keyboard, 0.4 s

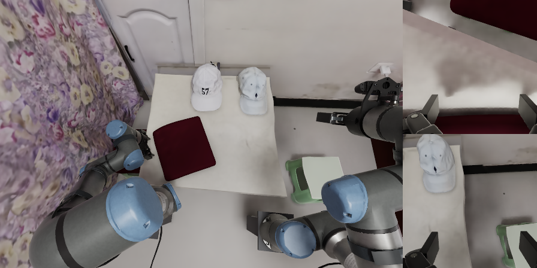R 388 569 259, 3 87 48, 99 2 -10, 88. L -307 972 288, 15 99 4, -31 1 95, 88. Camera 1485, -4 94 35, 100 4 0

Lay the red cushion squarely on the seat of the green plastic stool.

L> d54 s3
